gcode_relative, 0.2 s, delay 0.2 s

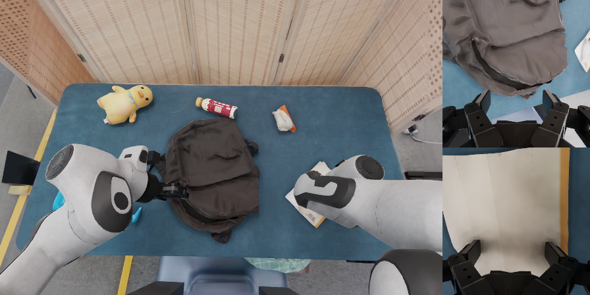R 425 -338 11, 2 1 -100, -78 -63 -2, 85. L 358 147 202, 2 -44 -90, -1 -90 44, 70. Camera 224 3 883, 39 2 -92, 5 -100 0

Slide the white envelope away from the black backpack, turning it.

T1 G91 G1 X-15.5 Y-12.3 Z0.0 A0.3 B0.0 C-3.9 S84.9
T2 G91 G1 X1.7 Y-6.1 Z-5.9 A-1.1 B1.1 C5.2 S70.0
